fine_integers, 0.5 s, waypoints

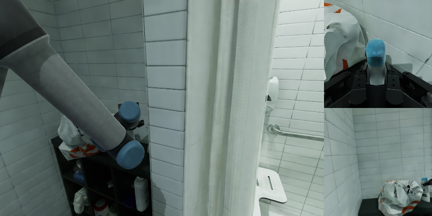R 624 -118 456, 74 35 -58, 42 -91 0, 29. Camera -71 -427 798, 93 19 -31, 19 -98 -2
62369,-11803,45611,-25622,-5712,-13286,2862

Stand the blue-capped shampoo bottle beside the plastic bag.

61831,-11706,48160,-25554,-5683,-13331,0
